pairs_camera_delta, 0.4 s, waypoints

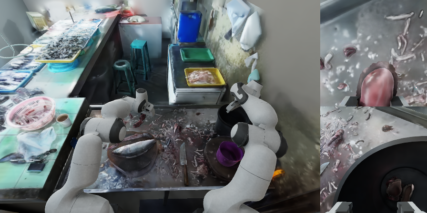R 553 31 1145, -34 67 66, 76 -21 61, 46. L -143 72 1265, -2 66 75, 92 30 -25, 30. Camera 1129, 1 -68 -73

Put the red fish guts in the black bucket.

R: position x=-67 y=+7 z=-14 rotation rx=+4.0 ry=-0.8 rz=-0.6 grip=+1 | L: position x=+9 y=-1 z=-16 rotation rx=-0.9 ry=-7.8 rz=-9.1 grip=-1
